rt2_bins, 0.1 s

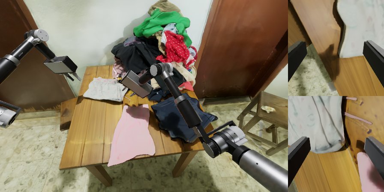R 709 96 95, 35 49 -80, -24 -78 -58, 52. L 799 423 120, 13 -30 -95, -27 -93 26, 53. Base. Head 0 47. Camera 143 0 672, 68 0 -73, 0 -100 0

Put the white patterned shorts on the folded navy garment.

0 131 129 124 128 128 131 93 129 124 127 127 126 131 90 128 128 128 128 128
